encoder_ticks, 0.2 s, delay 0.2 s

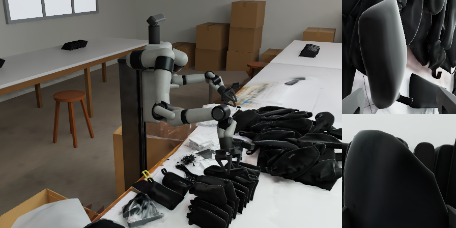R joints -7 29 19 -99 22 86 11, 494 -485 147, 25 -38 -89, -32 -90 30, 74. L joints 33 42 42 -121 99 59 -1, 431 327 167, 74 -48 -48, 9 -63 77, 58. Torso joints 679. Base. Camera 592 -1799 861, -24 91 -34, 97 25 0
1964,2377,2267,921,2298,3024,2169,74,2420,2526,2524,667,3176,2722,2038,58,679,0,0,2048

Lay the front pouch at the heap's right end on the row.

1962,2380,2265,958,2290,2985,2144,35,2408,2520,2485,693,3157,2705,2024,60,679,0,0,2048
